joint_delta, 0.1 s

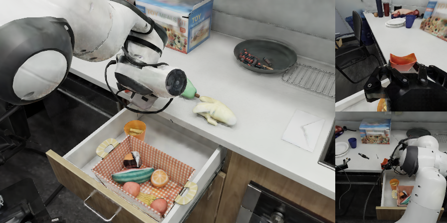R joints -7 36 26 -108 73 137 51, 621 338 238, 10 86 -50, 99 -13 -1, 70. Camera 222 -388 811, 46 59 -66, 79 -61 0

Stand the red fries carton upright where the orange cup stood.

R500504500508504505496460
